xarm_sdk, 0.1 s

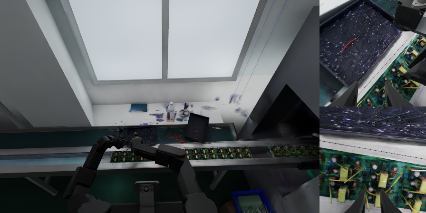R 495 100 58, 20 4 -98, 17 -99 0, 17. L 537 191 120, 42 -62 -66, -73 -67 16, 33. Camera -109 -54 1141, 70 -1 -72, -3 -100 -2
right.set_servo_cartesian([495.2, 99.6, 58.3, -179.8, -11.8, 9.8])
right.set_gripper_position(148)
left.set_servo_cartesian([537.2, 190.8, 119.6, 166.2, -46.9, -37.2])
left.set_gripper_position(278)

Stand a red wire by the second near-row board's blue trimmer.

right.set_servo_cartesian([519.7, 65.6, 73.4, -180.0, -11.4, 11.2])
right.set_gripper_position(189)
left.set_servo_cartesian([548.1, 173.2, 132.2, 163.9, -45.7, -37.6])
left.set_gripper_position(288)
